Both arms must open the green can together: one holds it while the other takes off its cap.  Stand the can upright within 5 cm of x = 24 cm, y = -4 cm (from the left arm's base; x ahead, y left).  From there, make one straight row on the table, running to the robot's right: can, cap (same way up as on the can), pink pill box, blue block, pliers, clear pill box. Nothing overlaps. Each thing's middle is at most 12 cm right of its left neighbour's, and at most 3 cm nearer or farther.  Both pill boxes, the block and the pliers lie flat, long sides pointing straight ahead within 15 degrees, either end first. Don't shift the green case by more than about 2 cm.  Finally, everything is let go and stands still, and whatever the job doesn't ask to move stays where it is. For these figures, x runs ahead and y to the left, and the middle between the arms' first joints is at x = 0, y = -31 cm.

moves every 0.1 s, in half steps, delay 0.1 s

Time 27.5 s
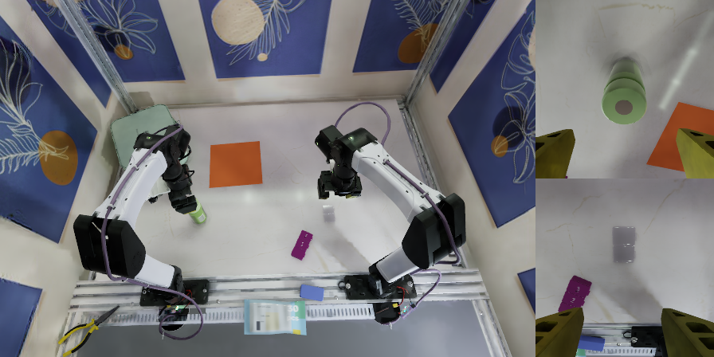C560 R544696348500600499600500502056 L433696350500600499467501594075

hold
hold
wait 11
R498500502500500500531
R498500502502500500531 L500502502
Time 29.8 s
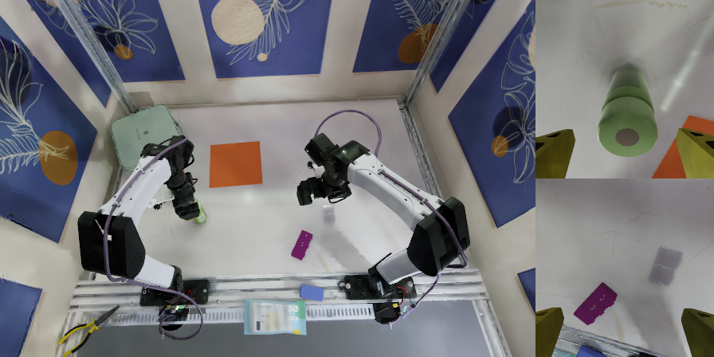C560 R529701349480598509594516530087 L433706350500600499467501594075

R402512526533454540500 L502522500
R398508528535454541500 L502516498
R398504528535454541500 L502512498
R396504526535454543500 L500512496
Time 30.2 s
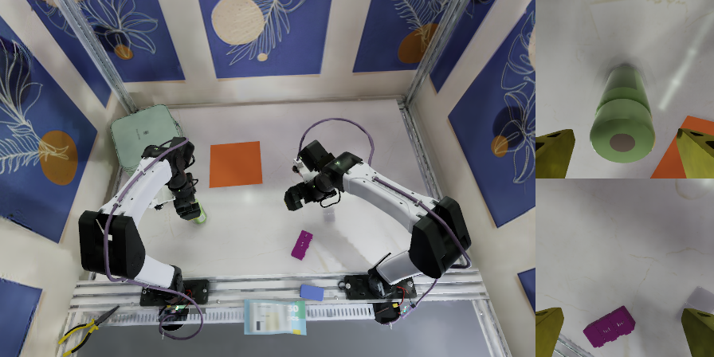C560 R517704350463592514583525550087 L433707350500600500467500594075

R396504524535452543500 L500512496
R396508524535452541500 L502512494
R393512522533452542500 L502510496
R393516522533452542500 L500506498
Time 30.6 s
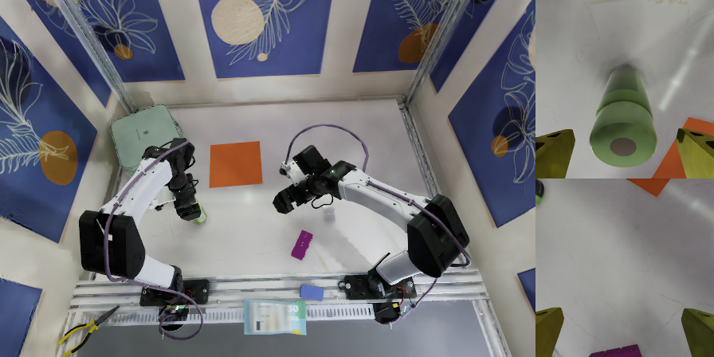C560 R505706353445582516566530569087 L433708349500600499467501594075

R393514520533452542500
R395508518535450543500
R395504516535450543500
R397502512536450545500
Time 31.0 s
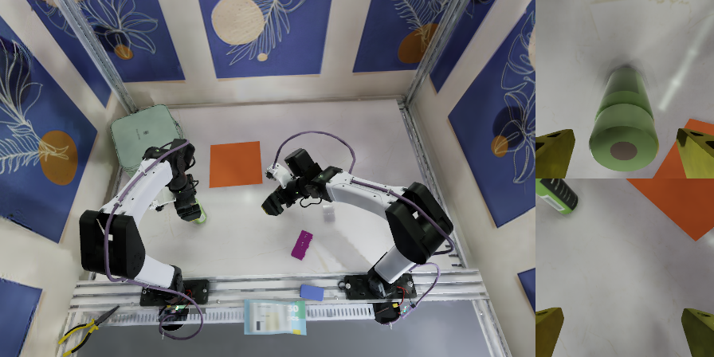C560 R492710355431571512546531583087 L433708350500600499466501594075

R398502510536450545500
R398500508536450545500
R398496508538450545500
R396486510538448547500
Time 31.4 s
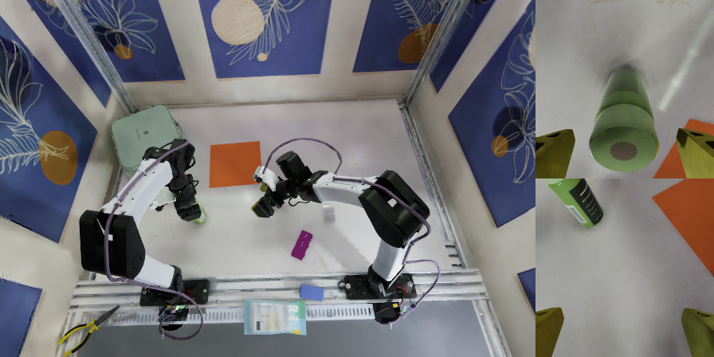C560 R480716356420560502523528593087 L433708350500600499466501594075

R393476514540448551500
R395472512542448553500
R396478502538450553500
R399484494534450554500
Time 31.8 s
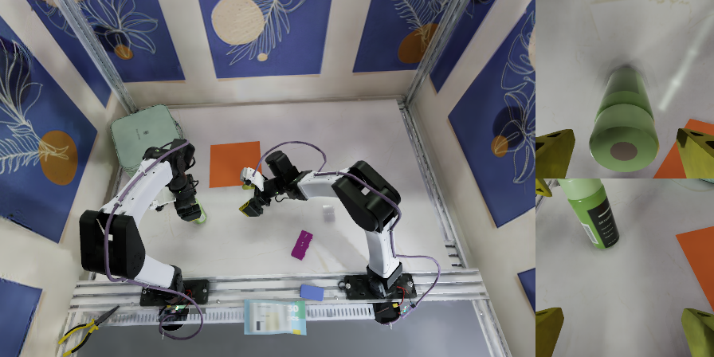C560 R467717360411545491499518598087 L433708350500600499466501594075

R398488482526452556500
R400490474519456559500
R403490461512460557500
R408488455504464554500
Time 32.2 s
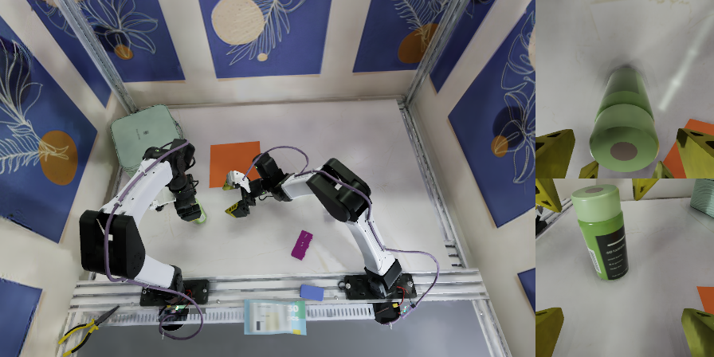C560 R451721358406526476478509597087 L433708350500600499466501594075

R437478463503474542500
R445472466504482532500
R454472471506488524500
R450480476506492520500
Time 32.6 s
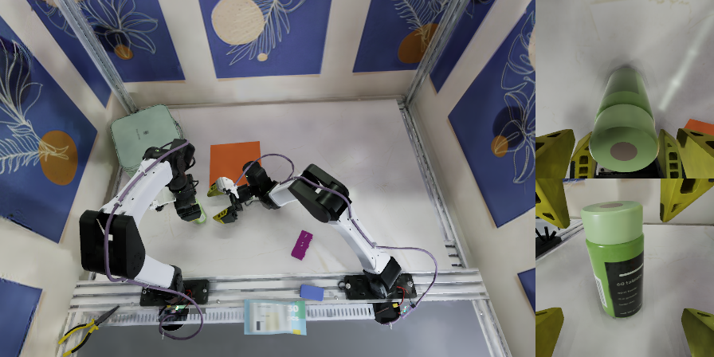C560 R441719354406513467468505595087 L433708350500600499466501594075

R456496473503494514500
R464510477501496510500
R471512484501498508500
R475510492501500508500
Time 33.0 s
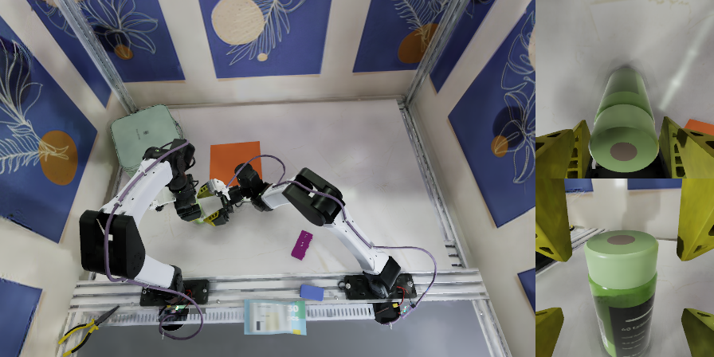C560 R435717350407509463464504593087 L433708350500600499466501594075

R482508495503502508500
R482508495503502508500
R480510496502504506500
R475510494502504506500
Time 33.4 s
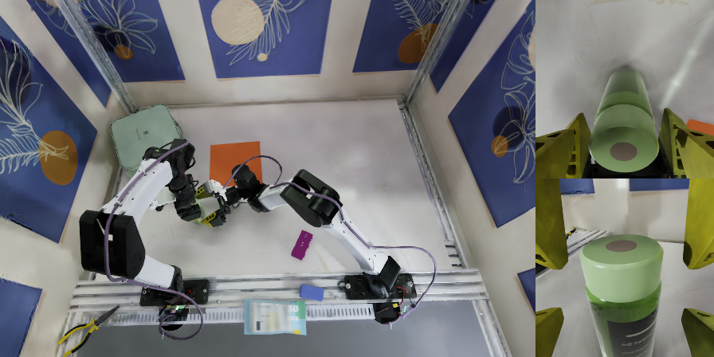C560 R433717349408508462463504593087 L433708350500600499466501594075

R477512494502504506500
R484514495
R490516499
R492516501
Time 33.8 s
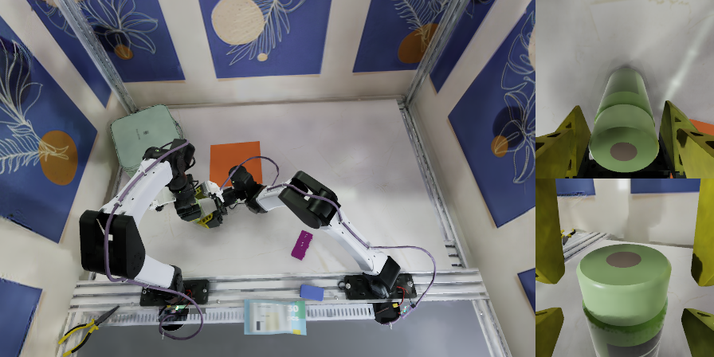C560 R431716348408508462462503593087 L433708350500600499466501594075

R494516500
R494516500
R494514500
R496504498
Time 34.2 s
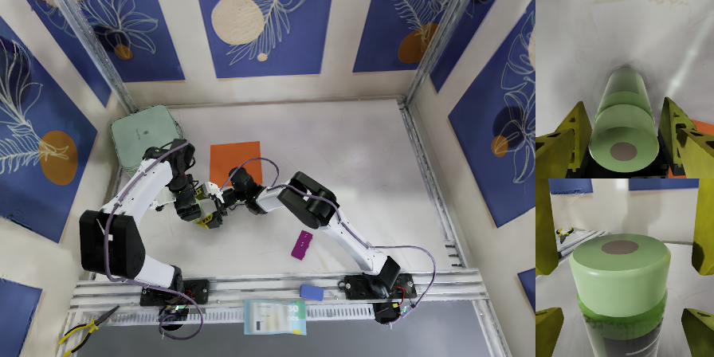C560 R431719349407508464464504593087 L433708350500600499466501594075

R496492500
R498488500
R498490502
R500496500
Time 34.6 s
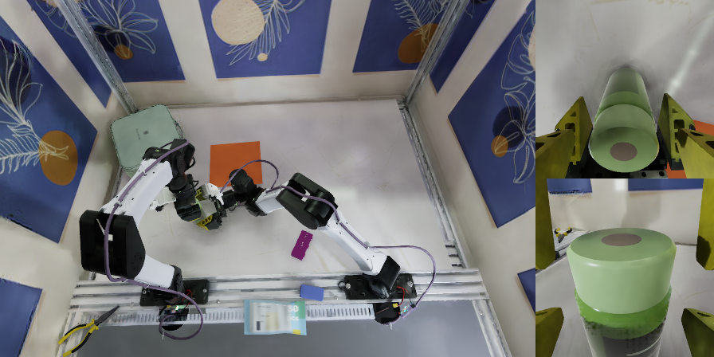C560 R430719348407506464464502593087 L433708350500600499466501594075

hold
hold
hold
R500500500500500498460 L500500500500500500460
R500500500500500498460 L500500500500500500460
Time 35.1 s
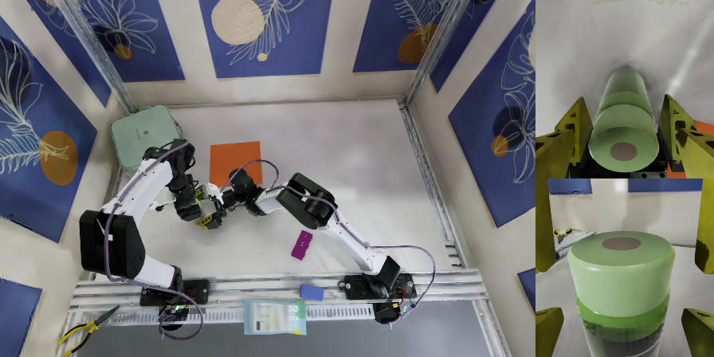C560 R430719348407506464464502593078 L433708350500600499466501594066

R502500500500498498460 L500500498500500500460
R502500498500498498460 L500500500500500500460
R502500498500498498460 L500500500500500500460
R502500498500498498460 L500500500500500500460
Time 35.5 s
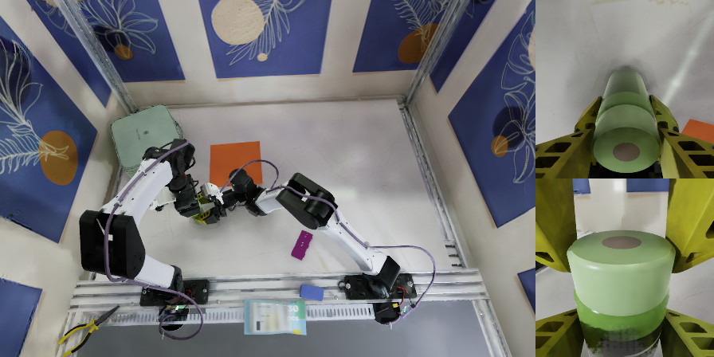C560 R430719349407506465465502594050 L433708350500600499466501594045

R506530496493498490490
R512560493487500481490
R512560493487500481490
R517586489480500473490
R523612486473500464490
R521610486475500466490 L500488500
R521608486475500466490 L500476500
R521608486475500466490 L500460500
R521608486475500466490 L500444500
R523608486475502466490 L502432500
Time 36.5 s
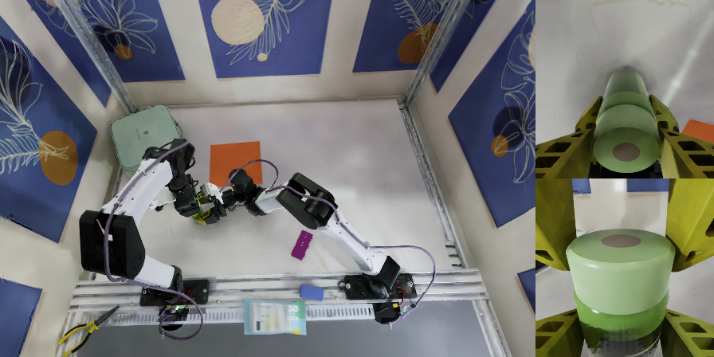C560 R430718348407506464464501593050 L432707349499600498466501594045

R525614488475502466490 L502424504
R527622488473504462490 L504430504
R525608488477504468490 L504448500
R519584492482502475490 L501474490
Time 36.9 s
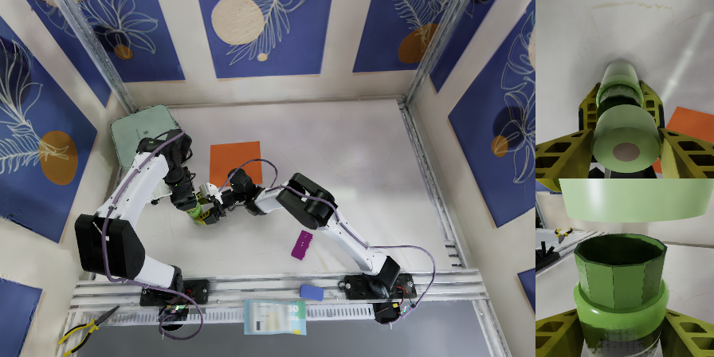C560 R430719348407507464464503593050 L432699351499600501466499594045

R516566495487502481490 L501482492
R514550495489502487490 L504484498
R512550495489502487490 L504484502
R512540497491502489490 L504484504
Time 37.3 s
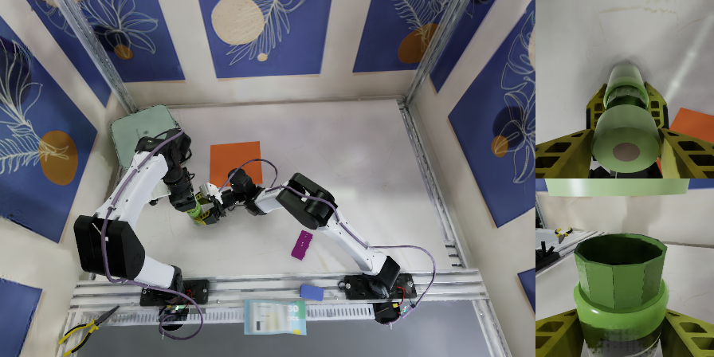C560 R430719348407507464464503593050 L432698349499600499466501594045

R510532499493502490490 L504484504
R508526499496502494490 L506486504
R508520499 L504494500
R506514500498502496490 L504498498
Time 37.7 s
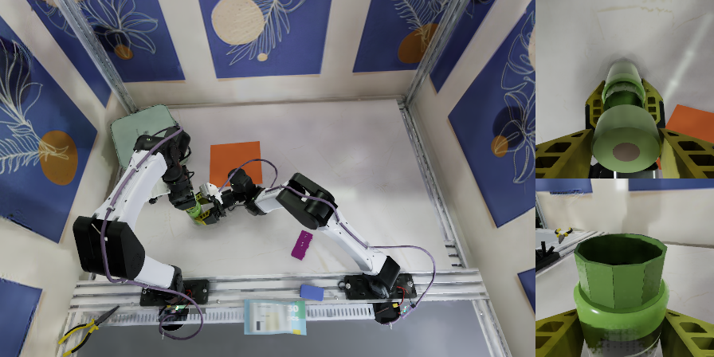C560 R430719348407507464464503593050 L432696350499600500466500594045

R506508502500502498490
R504502502500502500490
R504498502502502502490
R504498502
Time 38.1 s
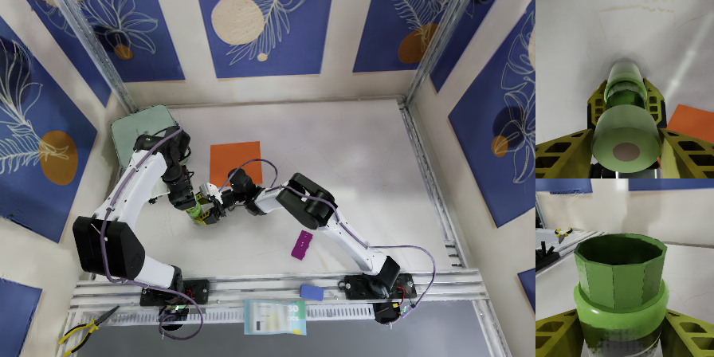C560 R430719348407507464464503593050 L433696349499600499466501594045

R504498502
R504498502
R504498502
R504498502
R504498502
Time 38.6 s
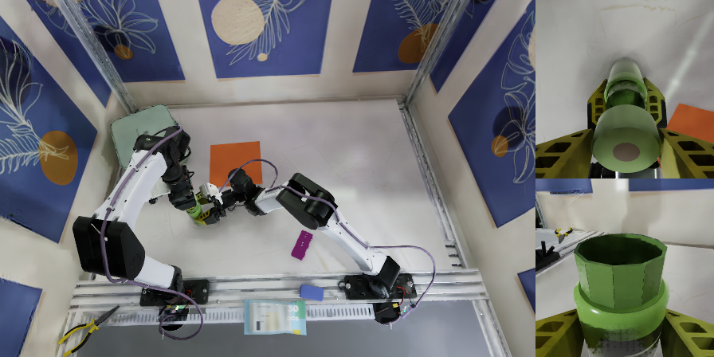C560 R430719348407507464464502593050 L433696349500600499466501594045

hold
hold
hold
hold
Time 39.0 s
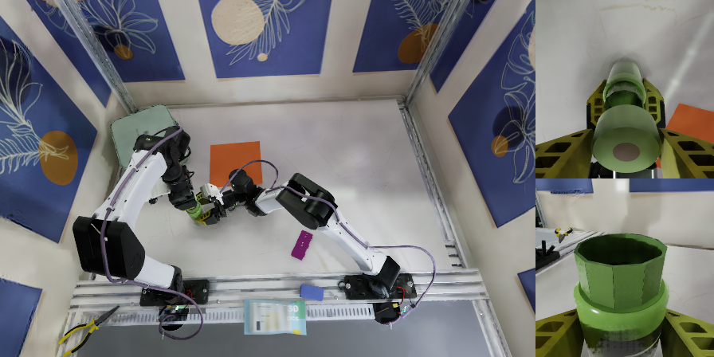C560 R430719348407506464464501593050 L433696349500600499466501594045

R500498500498500498526
R500498500498500498526
R500498500498500498523
R496484504
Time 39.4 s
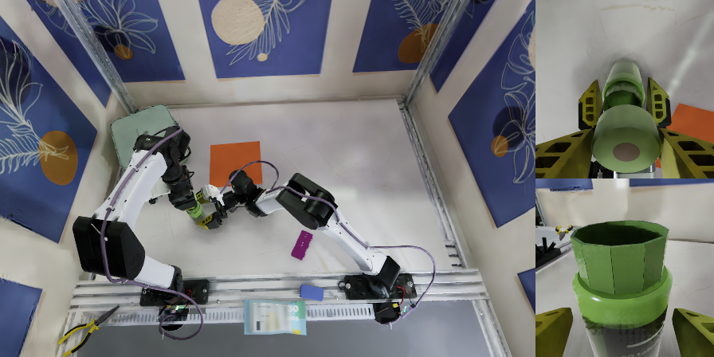C560 R431721348407508464464504593074 L433696349500600499466501594045

R494478504504500506500
R494478504505500508500
R494478504505500508500
R523478514504500506500
R550480526504500506500
R566480529504500506500
R581472534500504504500 L510500501500512500490
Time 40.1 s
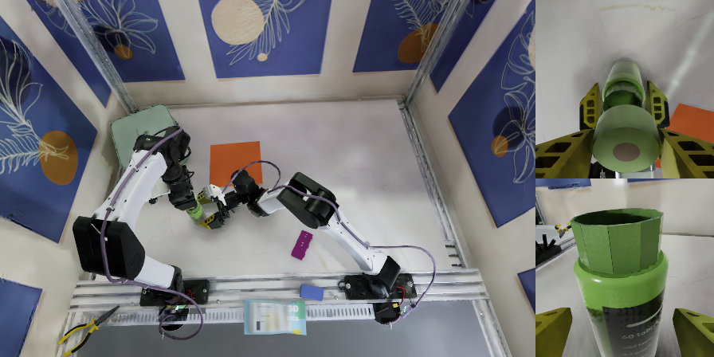C560 R436722350407510466466507594074 L433696349500600499466501594045

R585464530498506502500 L520500500500522500490
R586458520496508498500 L530500500500532500490
R581456512490514495496 L534502499500538500490
R579458506483520489500 L536504499500542500490
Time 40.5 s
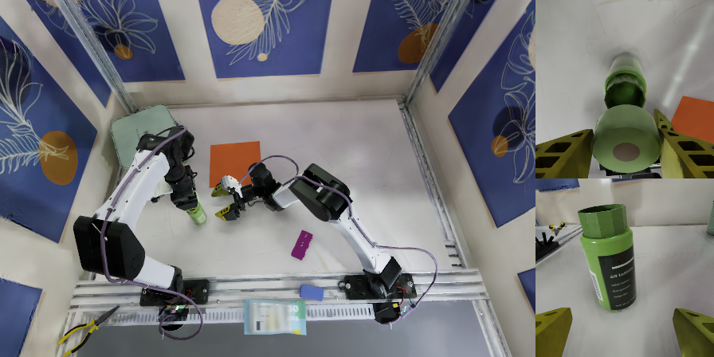C560 R449719356404512473475512596073 L436696349500600500477500597045

R570470497477528482500 L536504499498542500490
R562482491474534478500 L536504501498544500490
R555494486470538474500 L536508503498544500490
R551506482468540472500 L536512501496544502490
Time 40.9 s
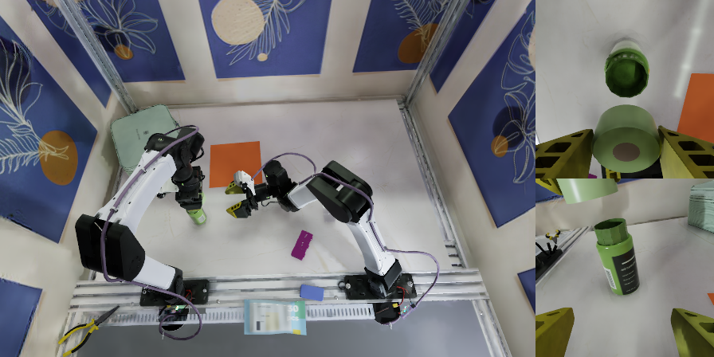C560 R460713355403519486490523597071 L442695349500600501496499600045

R551512480466542471500 L536514501496544502490
R548512476466544469500 L536514503498546500490
R548512470464542469500 L534516503498546500490
R548512470464542469500 L535518505500546500490
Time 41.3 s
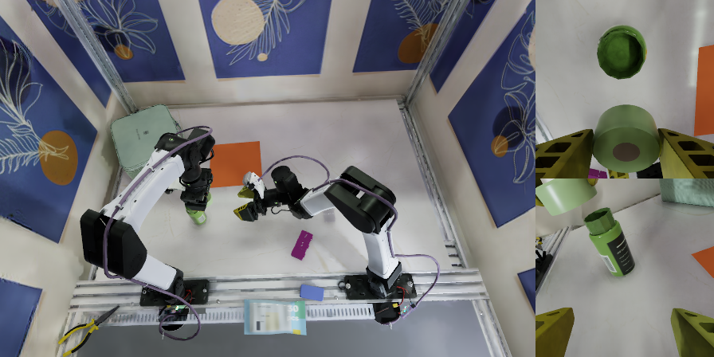C560 R468712351405531502514536592071 L447696348500600499516501599045

R552518474464544469500 L535520507500546500490
R556524474463544467500 L535522511500546500490
R558528472463544467500 L533526512502546500490
R560528469463544467500 L533530514502546500490
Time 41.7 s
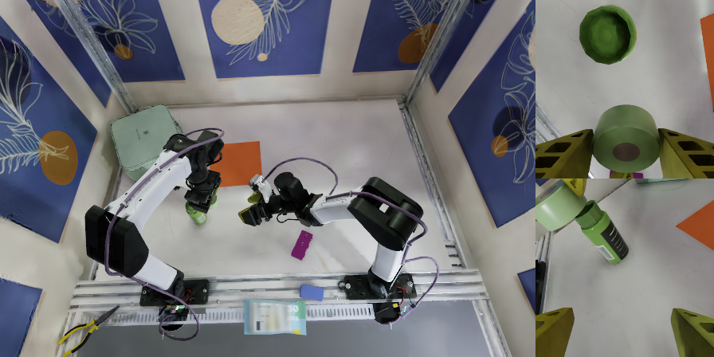C560 R474710347412544515537546581071 L451698347499600498536502593045

R562530469463544467500 L531534512502546500490
R566532467461546465500 L529542510500546500490
R568534467461546465500 L527554508500546500490
R572534466461546463500 L524562504498546502490
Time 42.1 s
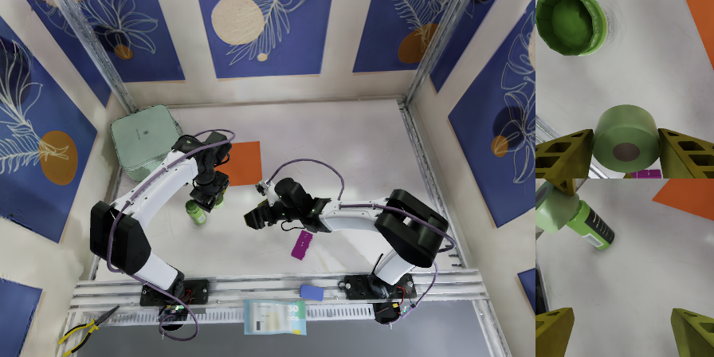C560 R481710343422558524557551564071 L455700348501600500554499584045

R572534466461546463500 L522572504498544502490
R570528467463546463500 L523578506498540502490
R566518469465546465500 L517584507500532500490
R562506471468546468500 L513586507502524500490
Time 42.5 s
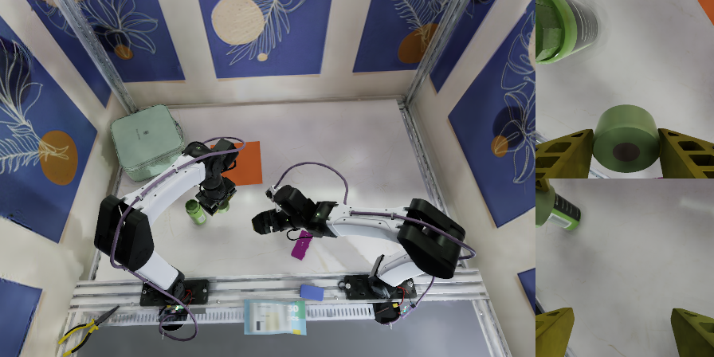C560 R491713337439574526577549542071 L457709348500600499568501574045

R562502473468546468500 L511586507502516500490
R566504471468546468500 L511586509502510500490
R566506467467546466500 L509586509502508500490
R570506465467546466500 L509586507502506500490
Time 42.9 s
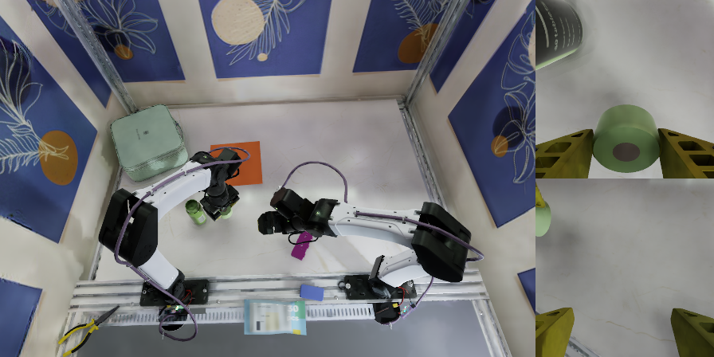C560 R498713333454585525589542518071 L458719348499600498570502571045

R569504463467546464500 L506568506504506498490
R571504462467546464500 L506552506504506498490
R573504460467546464500 L506540506504506498490
R575510460467544462500 L504538504502506500490
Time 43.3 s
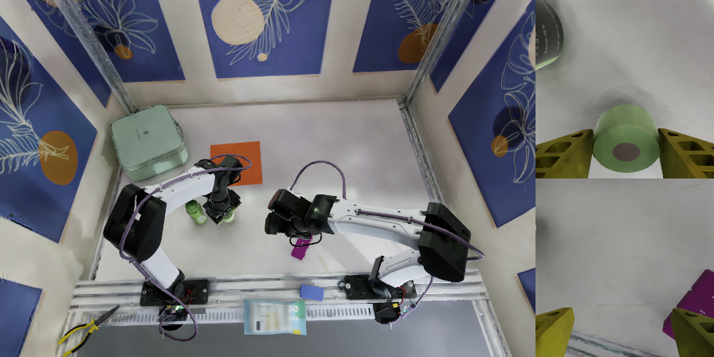C560 R505711328469593520594532493071 L458725349500600500571500571045

R573512460467542460500 L502536498498506502490
R567514461471538462500 L500532494498506502490
R559514463473532466500 L500528494498506502490
R548514470480522471500 L499526492498506502490
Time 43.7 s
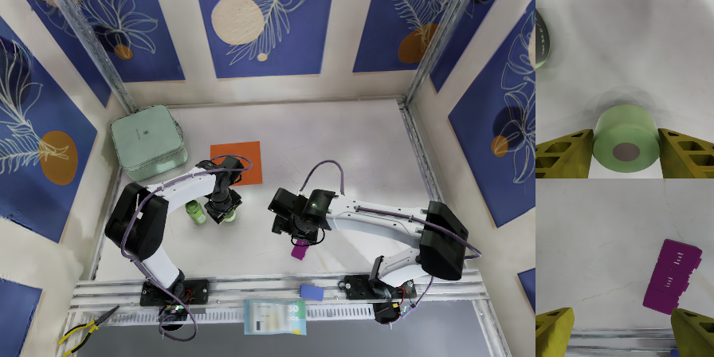C560 R512711325483598513594520472071 L459727349501600501571499571045

R542512473480518475500 L499524492496506502490
R536510475482516477500 L497524492496506502490
R536510473480516479500 L497522492496504502490
R534508473480514479500 L500512496
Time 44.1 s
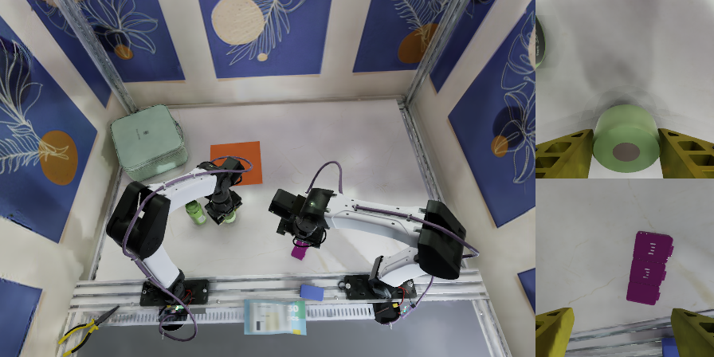C560 R515711323490599509593513464071 L458729348500600499572501570045

R534508473478514480500 L502504500
R532508473478514480500
R528508476483512481500
R527508480485508483500
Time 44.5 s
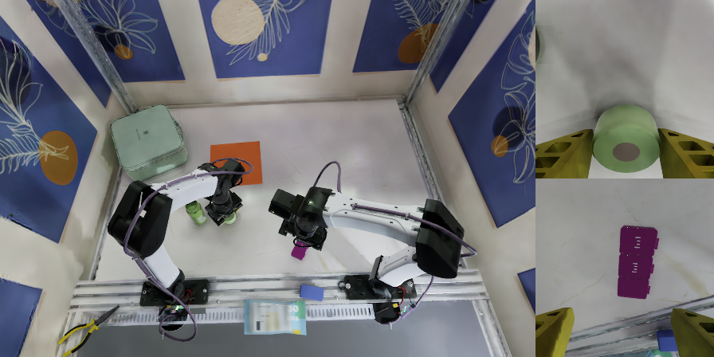C560 R517711321494600505591507459071 L459730348500600499572500569045

R523508482487506485500
R519508485489504487500
R519508485489504487500
R517508485489502487500
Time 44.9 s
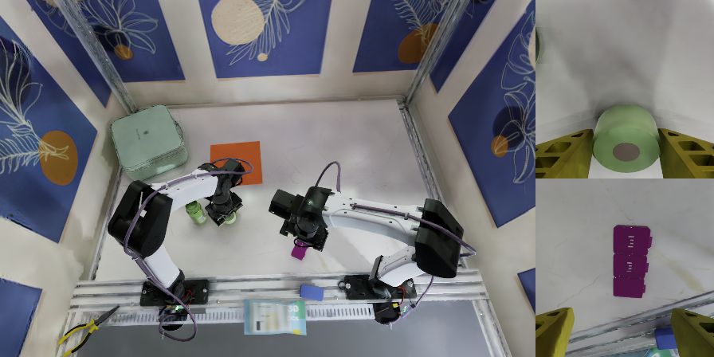C560 R518711321496600504590505458071 L459730348500600499572500569045

R515506487489502489500
R511502489493502492500
R510500493
R506500498
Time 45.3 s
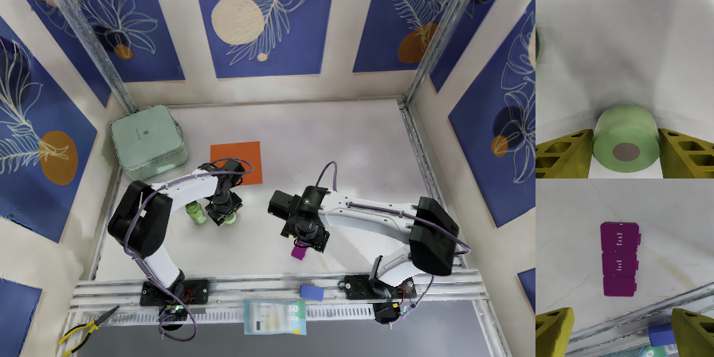C560 R520712319501600500590499457071 L459730348500600499572500569045

hold
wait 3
R497518508
R495534516500502502500
R493556519
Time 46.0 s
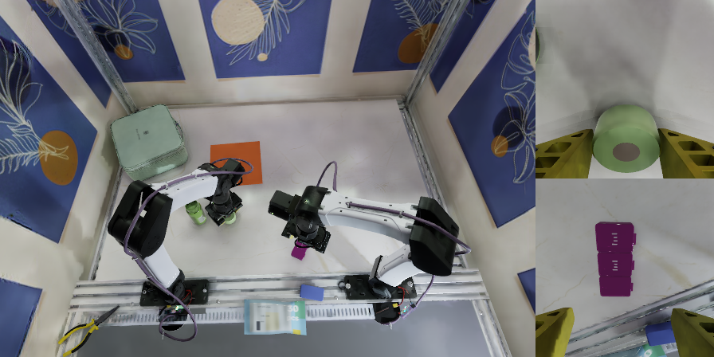C560 R520712320501600499590499455071 L459730348500600499572500569045

R493570517
R493570511
R489558511502496504500
R487548511504496506500
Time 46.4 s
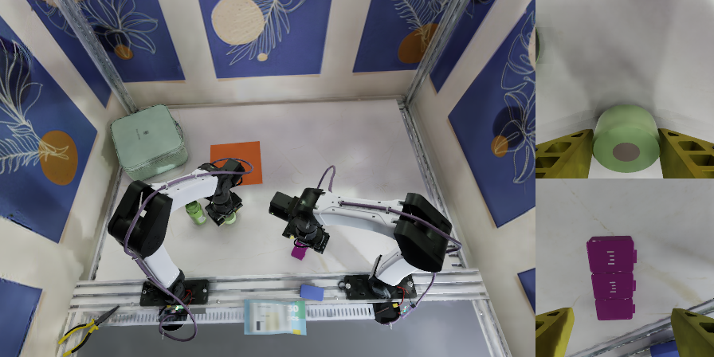C560 R521721321503600498588496453071 L459730348500600499572500569045

R487542509502496506500
R492538507502496504500
R494530506
R496530502
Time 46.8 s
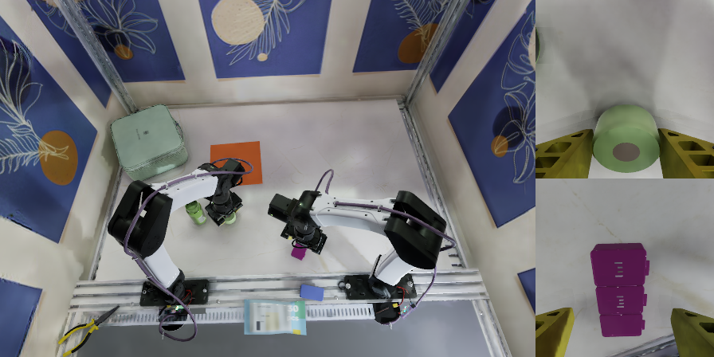C560 R519725323502600499588498453071 L459730348500600499572500569045

R498532502
R500536500
R502534500
R500526500
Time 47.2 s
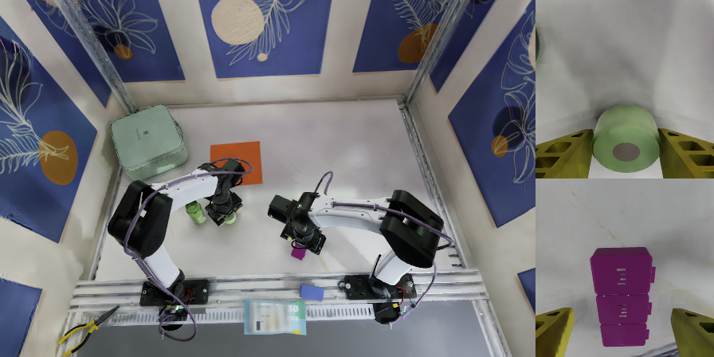C560 R519727323502600499588498453071 L459730348500600499572500569045

R500520500
R500518500
R502518500
R502518500
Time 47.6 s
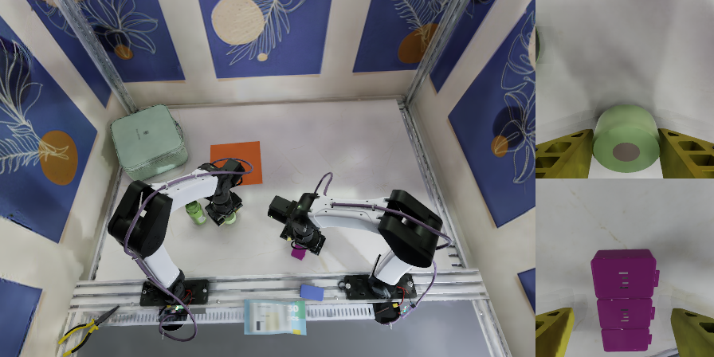C560 R519728323501600499588499453071 L458730348500600499572501569045

R502514500
R500508500
hold
hold
